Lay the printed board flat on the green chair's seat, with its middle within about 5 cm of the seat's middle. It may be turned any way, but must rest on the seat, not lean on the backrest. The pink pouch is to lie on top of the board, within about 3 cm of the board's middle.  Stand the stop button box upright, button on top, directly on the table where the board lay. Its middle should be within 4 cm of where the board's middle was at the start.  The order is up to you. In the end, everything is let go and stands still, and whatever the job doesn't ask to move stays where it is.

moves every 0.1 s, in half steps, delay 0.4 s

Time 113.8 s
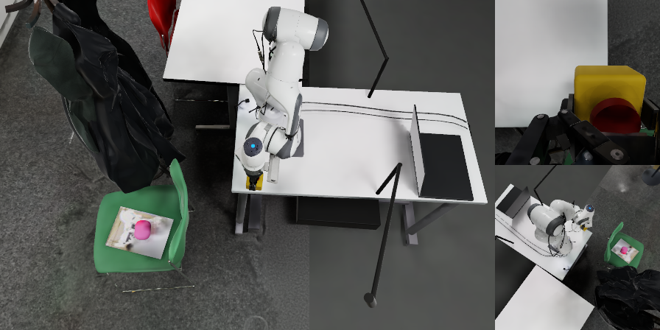C563 R512874425502600508486509401071e545725493

R432488544497508501490
R434488549498508499490
R431488554498510499490
R425488563498512499490e516502499
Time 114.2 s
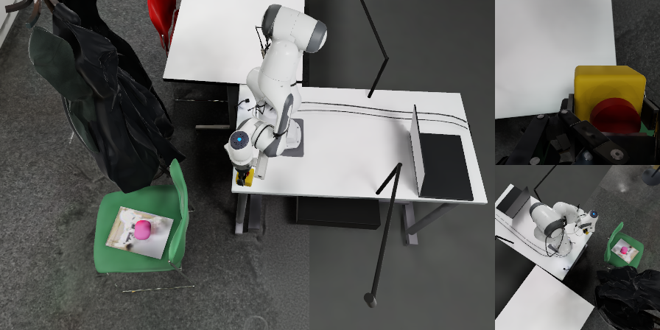C563 R501874430503600507478507403071e544725493

R438490553498508499490e518502499
R440490559498510499490
R441490563498512499490
R436490572498514499490
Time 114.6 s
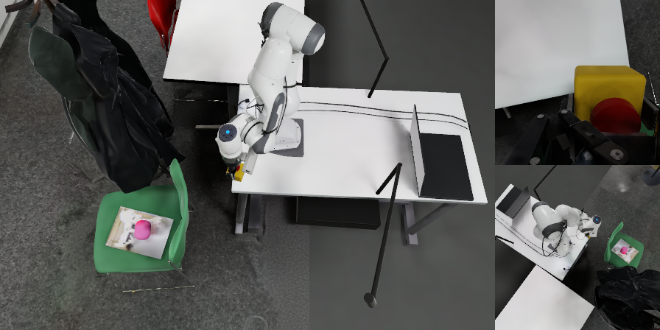C563 R491874437504600506469507405071e543724493

R446490561498510499490
R449490565498510499490
R451490570498512499490
R447492579498514499490
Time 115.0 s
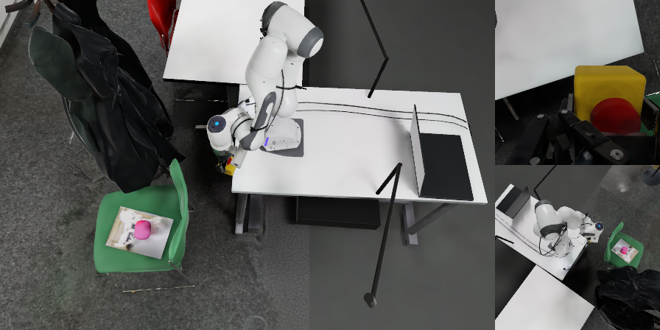C563 R482874445505600505461506408071e543724492

R456492568498510499490
R459494571498510499490
R459494576499510497490
R455494585499514497490
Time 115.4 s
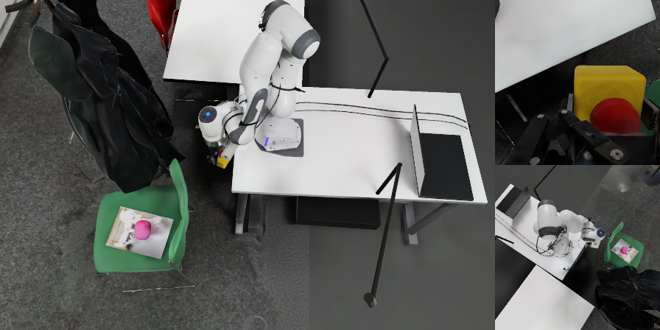C563 R475873454506600504452506413071e542724492

R463494571499510497490
R464496574499510497490
R465496576499510497490
R460494587499512497490
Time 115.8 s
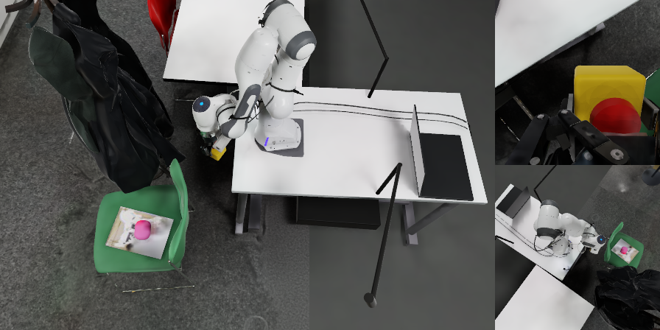C563 R469873463506600503445506417071e541724492

R465494572499510497490
R467494577499510497490
R471496583499510497490
R470496594499510497490
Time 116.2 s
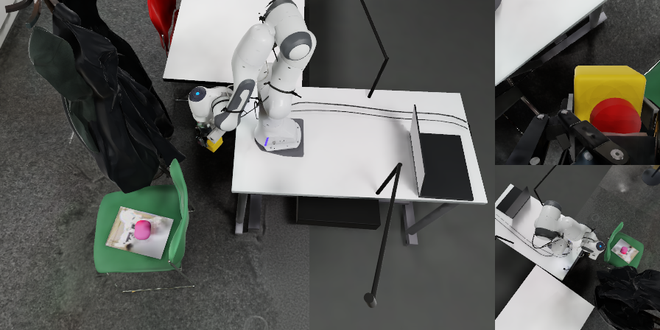C563 R465873476506600502437505423071e540724492

R475496579499508497490
R478496582499508497490
R481494586499508497490
R482494597499508497490
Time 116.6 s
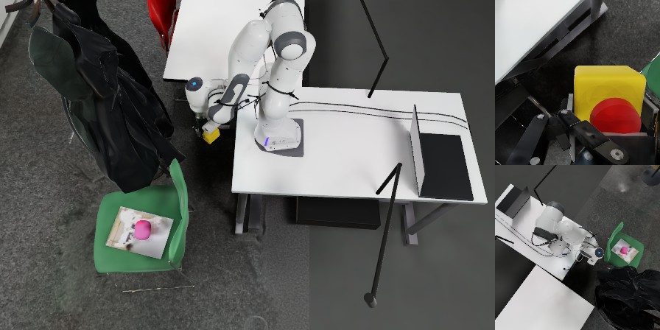C563 R461872487506600501430505429071e538724493

R484494583499506497490e477500498
R489494587499506497490
R493494589499506497490
R495494599499506497490
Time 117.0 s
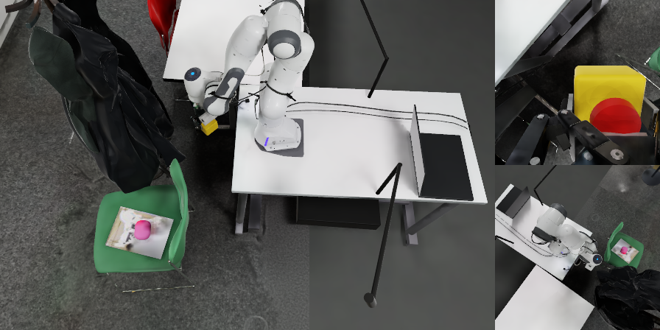C563 R459872498506600501425505434071e536724493

R496494582
R499494585499504497490
R502494591499504497490
R505494601499506497490
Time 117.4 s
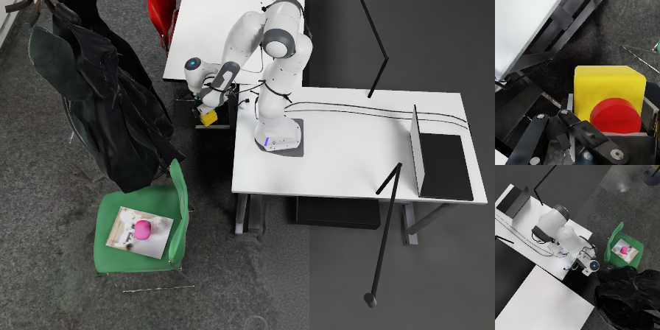C563 R458872510506600500420505440071e534724494

R505494586
R509494587499504497490
R511494591499502497490
R514494601499504497490
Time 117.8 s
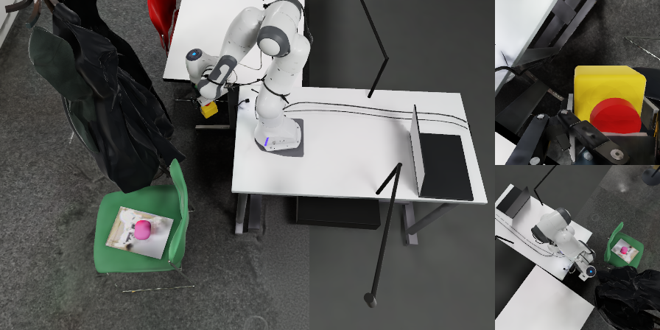C563 R458872522505600500417505444071e532724496

R512494585
R515494588499502497490
R519494590499502497490
R523492600499502497490
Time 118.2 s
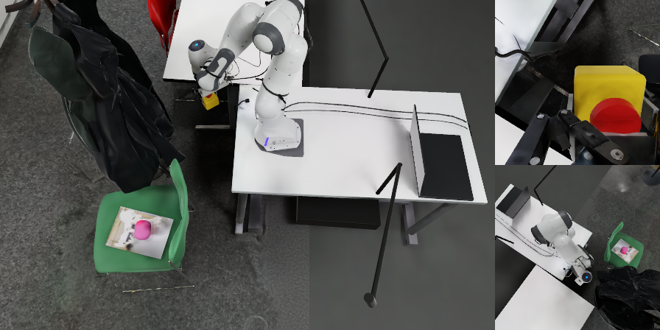C563 R460871534505600500414504449071e531724498

R520494586
R521494589499500497490
R523494590499500497490
R527492600498502499490
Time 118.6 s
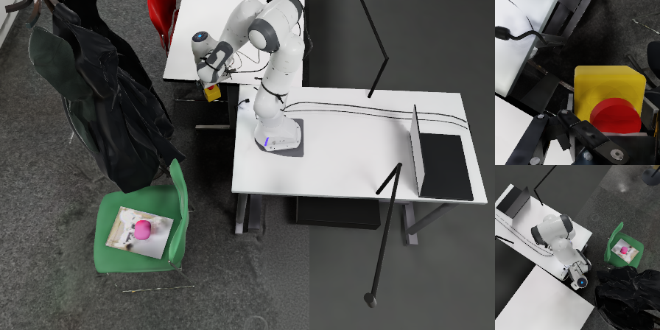C563 R462871545504600500412504453071e529724500

R523494585
R522494587498500499490
R522494587496502498490
R521494595496502498490
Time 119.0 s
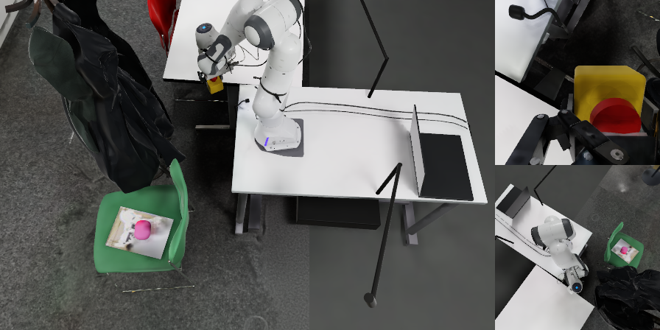C563 R465870557504600500410503457071e527724503

R517494578
R518494581496502500490
R519494583494504499490
R523494594493504501490
